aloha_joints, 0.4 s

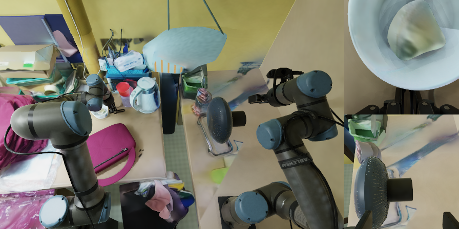R joints -73 -55 -111 -78 83 15, 381 -453 428, 48 0 -88, 0 -100 0, 88. L joints -84 -120 -103 -47 81 -97, 618 282 14, 4 -14 -99, 98 22 0, 17. Camera -119 -44 1094, 55 -3 -84, -2 -100 3
[-1.468, -2.096, -1.794, -0.816, 1.406, -1.691, 0.20, -1.271, -0.962, -1.932, -1.356, 1.447, 0.267, 1.00]

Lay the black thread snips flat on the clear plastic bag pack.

[-1.480, -2.018, -1.855, -0.840, 1.406, -1.703, 0.00, -1.271, -0.962, -1.932, -1.356, 1.447, 0.267, 1.00]
